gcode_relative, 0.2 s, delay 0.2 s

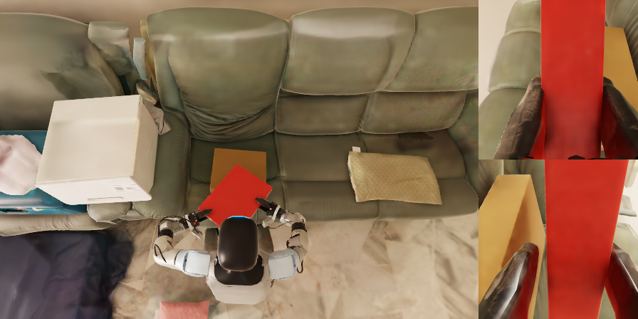R 254 -84 649, 46 88 -13, 22 3 98, 47. L 195 140 663, 46 -88 -9, -21 -1 -98, 33. Camera 69 10 1797, 33 0 -95, 3 -100 1

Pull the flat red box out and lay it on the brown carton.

T1 G91 G1 X-0.1 Y1.9 Z1.0 A0.6 B-0.2 C0.0 S3.0
T2 G91 G1 X-0.2 Y0.4 Z-0.3 A0.2 B0.1 C0.0 S0.4
